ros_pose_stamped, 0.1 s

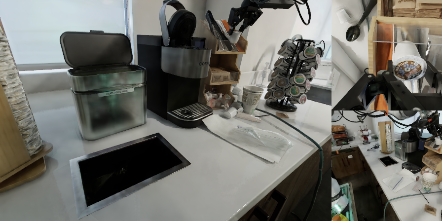R 743 -199 355, 52 -20 -83, 26 96 -7, 49. Camera 276 484 329, 74 -53 -42, -56 -82 4
pose: {position: {x: 0.7428, y: -0.1990, z: 0.3547}, orientation: {x: 0.117, y: 0.950, z: -0.070, w: 0.282}}
gripper: {position: 0.0488}

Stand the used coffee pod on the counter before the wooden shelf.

pose: {position: {x: 0.7210, y: -0.1937, z: 0.3982}, orientation: {x: 0.117, y: 0.951, z: -0.070, w: 0.277}}
gripper: {position: 0.0090}
